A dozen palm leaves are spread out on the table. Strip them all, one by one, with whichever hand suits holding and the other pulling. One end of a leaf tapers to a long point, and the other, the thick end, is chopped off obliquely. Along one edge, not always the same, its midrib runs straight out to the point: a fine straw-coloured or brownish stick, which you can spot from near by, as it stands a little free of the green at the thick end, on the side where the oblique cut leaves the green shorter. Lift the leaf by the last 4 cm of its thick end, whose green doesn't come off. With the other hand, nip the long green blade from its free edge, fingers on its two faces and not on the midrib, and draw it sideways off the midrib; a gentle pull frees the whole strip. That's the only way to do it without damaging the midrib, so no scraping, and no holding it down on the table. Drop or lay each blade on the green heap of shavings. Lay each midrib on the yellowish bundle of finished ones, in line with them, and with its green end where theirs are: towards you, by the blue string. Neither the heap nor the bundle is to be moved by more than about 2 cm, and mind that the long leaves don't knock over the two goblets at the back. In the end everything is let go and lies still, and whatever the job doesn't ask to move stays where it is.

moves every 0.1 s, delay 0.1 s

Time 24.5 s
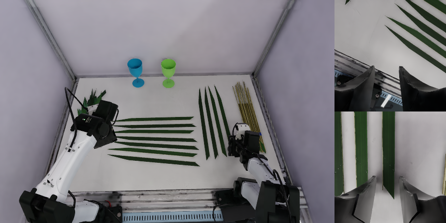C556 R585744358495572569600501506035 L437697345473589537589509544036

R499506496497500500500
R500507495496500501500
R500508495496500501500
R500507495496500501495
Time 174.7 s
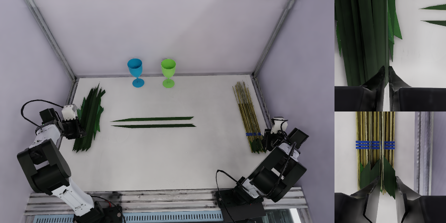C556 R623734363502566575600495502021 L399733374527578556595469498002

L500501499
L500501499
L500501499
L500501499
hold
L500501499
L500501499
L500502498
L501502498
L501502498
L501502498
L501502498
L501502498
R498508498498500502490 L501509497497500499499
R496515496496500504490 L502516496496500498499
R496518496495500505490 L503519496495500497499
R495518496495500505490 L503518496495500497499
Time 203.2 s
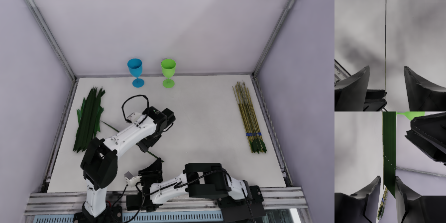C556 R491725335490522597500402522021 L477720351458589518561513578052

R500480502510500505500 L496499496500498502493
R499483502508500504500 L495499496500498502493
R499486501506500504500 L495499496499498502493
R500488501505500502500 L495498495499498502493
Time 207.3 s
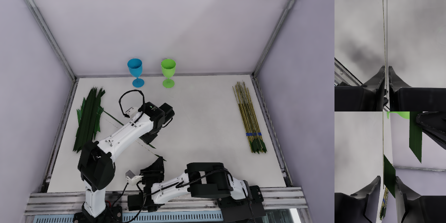C556 R494722336491516598507402517021 L475712354460588525565508576002

R566495530485514523490 L453502528511521500499
R570496531484515527490 L454502529511522500499
R571499529484514528490 L457503528511523499499
R570501527484512526490 L460505527510524498499
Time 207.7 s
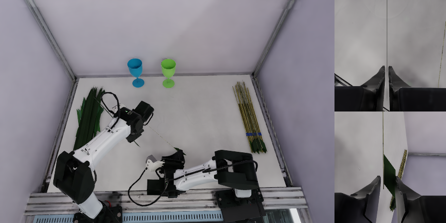C556 R517720344500530595528408528021 L458711358465586538576502565002

R570504524483510524490 L463507525509526496499
R569505523483507521490 L466507524509527495499
R567507520483505522490 L466507524509528493499
R566508518483502522490 L467507524509529492499
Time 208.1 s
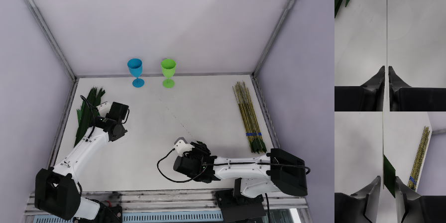C556 R544720351504545589556425535021 L442712362474583549585496552002

R558507517486501522490 L466509523509530492499
R551505516488499522490 L466510522509531491499
R542506514491496519490 L466512519509532490499
R537506513492495518490 L466513517509532490499
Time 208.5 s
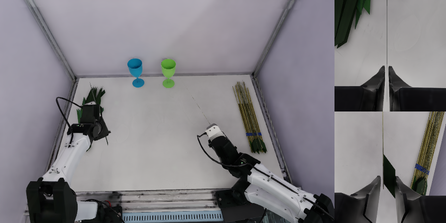C556 R569720357503554584580448530021 L427714365490582556592487536002

R534506513494494517490 L465515518509531490499
R533503515496494518490 L466520519508531490499
R543502517498498520490 L466527519505529489499
R552499520500501522490 L464525520506527489499
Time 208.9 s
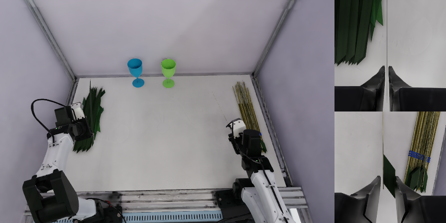C556 R588723358503561579591466523021 L411719366507581558596479519002

R563499522502507520490 L465521524507522491499
R570499524504511517490 L468522523506518492499
R556502524506509511490 L479522521505514493499
R544502524507506507490 L488522518504510494499
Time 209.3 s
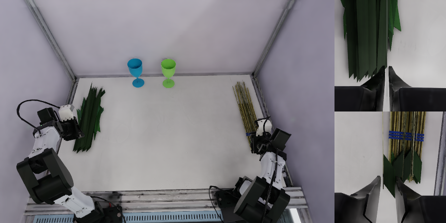C556 R609731358503570571599491505021 L398727369520581556596472506002

R526500522507501502490 L496516515504508494499
R517499519506500501490 L499510514505506495499
R512495516506499499490 L499505514505505495499
R510492514506499498490 L500503513505504495499
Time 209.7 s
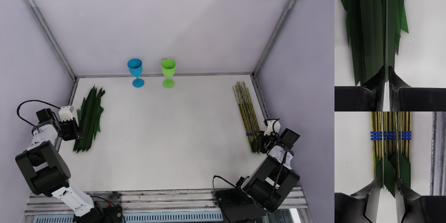C556 R615735360502571571600497500021 L396731371523581553596471503002

R508491512505499499490 L500503512505504495499
R507492511505499499490 L501504511505504495499
R507492510504499499490 L501504510505503495499
R507492510504499499490 L501504510505503495499
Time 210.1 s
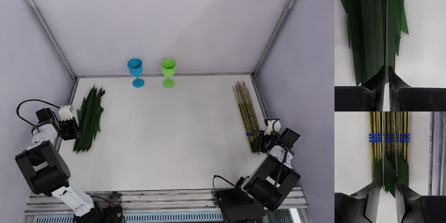C556 R616735361503570572600496500021 L396731371524581554596471502002

R506493509504499499490 L501504509504503496499
R505494507503499500490 L501500509504503497499
R502497504 L501497507504502499499
L500496505503501500499
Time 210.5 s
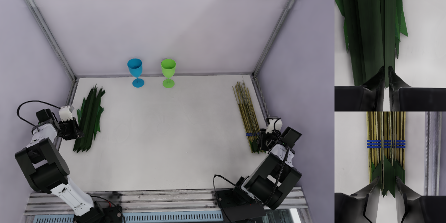C556 R618733363503567574600495500021 L396733373528579555594467499002

L500498502
hold
hold
hold
